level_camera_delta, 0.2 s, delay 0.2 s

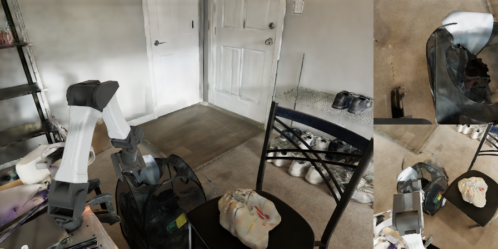R -266 661 853, -27 83 49, 89 1 47, 73. Camera 564, -2 44 90, 100 4 0

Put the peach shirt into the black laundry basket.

R591498505501539504501
